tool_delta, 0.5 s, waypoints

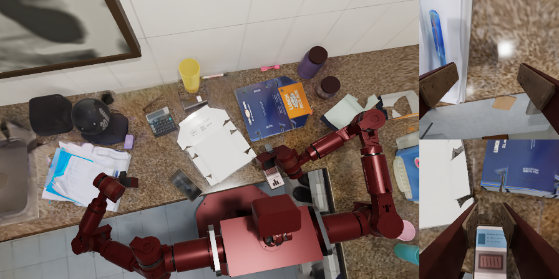R 257 1256 233, -21 86 46, 91 1 41, 26. L -382 1269 73, 6 100 0, 100 -6 3, 74. Camera 1345, 0 98 22, 100 0 0

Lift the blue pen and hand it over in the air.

R496502503500500500501 L458426502507503510500
